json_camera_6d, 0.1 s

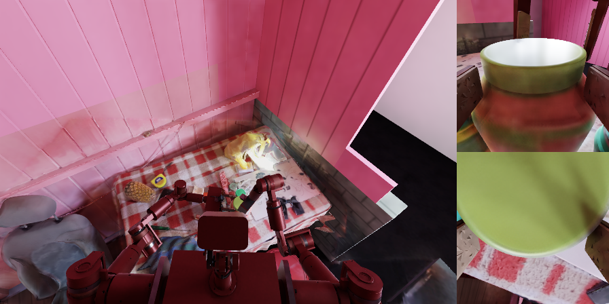R 93 284 1169, -15 52 84, 64 -60 48, 70. L 25 272 1197, 99 14 0, -11 78 -62, 69. Camera 1224, 0 -63 -78
{"right": {"position": [0.093, 0.284, 1.169], "rotation": [-0.757, -0.610, 0.236, 0.636, -0.602, 0.484], "gripper": 0.070}, "left": {"position": [0.025, 0.272, 1.197], "rotation": [0.086, -0.614, -0.784, -0.110, 0.777, -0.620], "gripper": 0.069}}

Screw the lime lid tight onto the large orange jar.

{"right": {"position": [0.091, 0.285, 1.168], "rotation": [-0.694, -0.666, 0.275, 0.705, -0.549, 0.448], "gripper": 0.059}, "left": {"position": [0.024, 0.274, 1.199], "rotation": [0.095, -0.614, -0.783, -0.111, 0.775, -0.622], "gripper": 0.067}}
